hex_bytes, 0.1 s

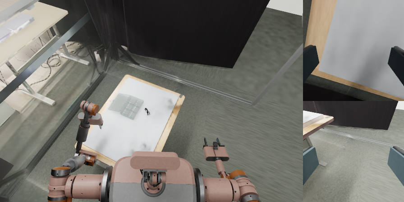R 446 1217 493, 2 34 94, 100 -3 -1, 78. L -375 1217 583, 0 100 0, 100 0 -4, 78. Camera 1316, 2 83 55, 100 -2 0

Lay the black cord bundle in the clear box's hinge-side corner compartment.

7FE8018008007FF8030008468667F87F88357FC000
